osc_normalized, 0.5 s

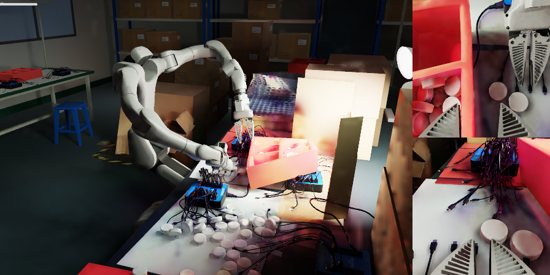R 461 16 34, -6 83 -55, 100 9 2, 20. L 540 93 176, 23 -31 -92, -97 -10 -21, 52. Camera 952 -1672 845, -32 88 -34, 94 34 0

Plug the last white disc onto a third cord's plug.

[-0.059, -0.017, -0.009, -0.034, 0.021, -0.069, 0.67, 0.353, -0.013, 0.069, 0.192, -0.067, 0.205, 0.12]
